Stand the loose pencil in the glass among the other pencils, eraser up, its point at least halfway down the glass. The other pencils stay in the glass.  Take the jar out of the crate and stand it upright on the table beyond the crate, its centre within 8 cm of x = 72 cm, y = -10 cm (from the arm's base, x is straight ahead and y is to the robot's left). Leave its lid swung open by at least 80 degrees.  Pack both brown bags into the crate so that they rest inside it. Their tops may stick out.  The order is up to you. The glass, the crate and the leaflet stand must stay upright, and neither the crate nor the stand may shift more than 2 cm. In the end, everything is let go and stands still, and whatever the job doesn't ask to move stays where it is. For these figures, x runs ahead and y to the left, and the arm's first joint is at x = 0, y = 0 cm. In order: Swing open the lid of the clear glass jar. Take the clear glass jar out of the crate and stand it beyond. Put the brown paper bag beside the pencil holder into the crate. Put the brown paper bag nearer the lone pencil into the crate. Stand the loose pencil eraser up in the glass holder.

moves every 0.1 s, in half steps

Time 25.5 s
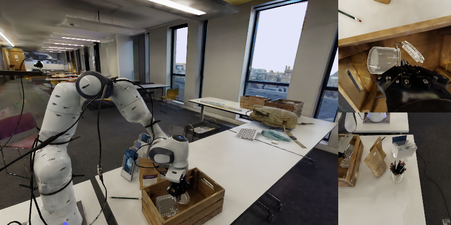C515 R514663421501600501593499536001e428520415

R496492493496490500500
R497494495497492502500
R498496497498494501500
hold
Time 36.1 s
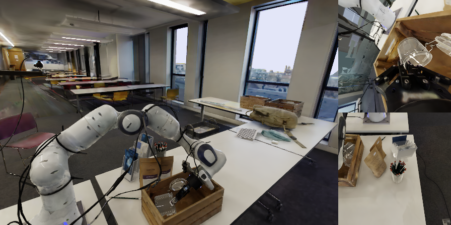C515 R506656409425552460513572568012e458559424

R514454504504502491488
R511452503505502485490
R511454503506502474491
R505452501506500466492
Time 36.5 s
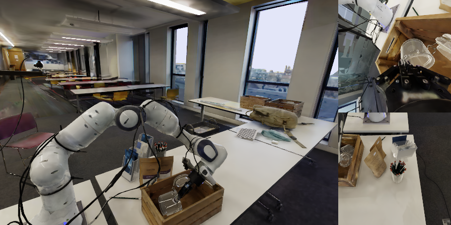C515 R510653409430560461521569569009e455553423

R498448504506500462492
R491444505507500459492
R489444504507500459492
R487446501507500457492
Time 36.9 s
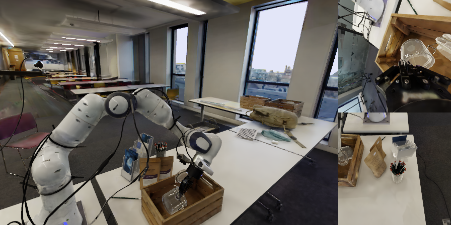C515 R512649410445575462535562570009e447539423

R486450499508500461492
R486454499507500464492
R486460499506500474492
R489466497504500479492
